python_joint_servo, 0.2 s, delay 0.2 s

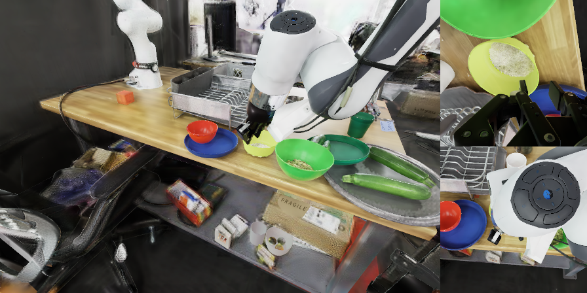R joints 27 33 -11 -119 -52 167 54, 616 182 81, 41 -16 -90, -17 96 -24, 36. Camera 177 530 404, 73 -40 -55, -47 -88 2
arm.servo_j([0.466, 0.579, -0.187, -2.079, -0.901, 2.916, 0.947])
arm.gripper.move(0.036)

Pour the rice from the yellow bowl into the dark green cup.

arm.servo_j([0.467, 0.666, -0.205, -2.016, -0.907, 2.947, 0.962])
arm.gripper.move(0.035)
